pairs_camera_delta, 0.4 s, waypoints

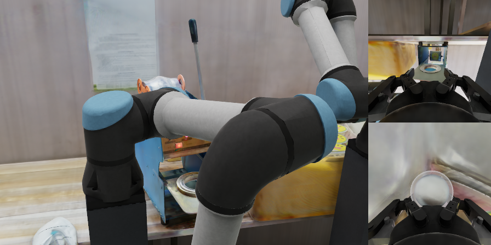R 333 198 1419, -35 94 0, -72 -27 64, 74. L 84 337 1136, -18 -42 89, -98 7 -16, 85. Camera 846, 0 -92 -39

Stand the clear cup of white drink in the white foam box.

R: position x=+18 y=-22 z=+9 grip=+11 | L: position x=+0 y=+0 z=+0 rotation rx=+0.1 ry=-0.1 rz=+0.0 grip=+1
